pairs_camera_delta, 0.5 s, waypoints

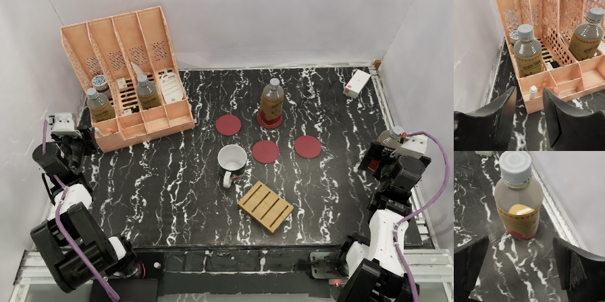R 460 25 910, 39 -58 72, 92 33 -23, 91. L -412 -64 924, -3 -82 57, 100 -1 4, 34. Camera 938, -3 -51 -86

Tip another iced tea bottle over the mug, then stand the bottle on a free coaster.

R: position x=+18 y=-41 z=+34 rotation rx=+1.5 ry=+0.7 rz=-0.3 grip=-1 | L: position x=+0 y=+0 z=+0 grip=-1
